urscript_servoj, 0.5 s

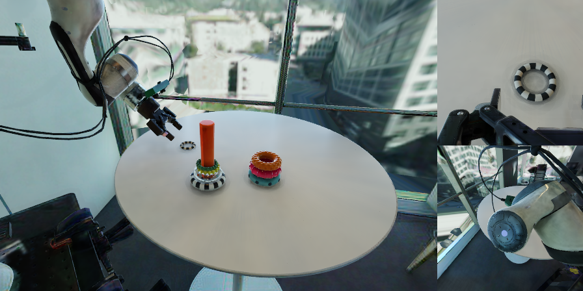R joints 26 36 14 -109 -70 120 -41, 569 265 51, 49 -55 -68, -75 -66 -1, 88. Camera 212 -419 417, 55 68 -48, 78 -63 1
servoj([0.4595, 0.6341, 0.2462, -1.8985, -1.2255, 2.1020, -0.7176])
rq_move(0)

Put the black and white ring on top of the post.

servoj([0.4460, 0.6372, 0.2527, -1.8973, -1.2257, 2.1020, -0.7219])
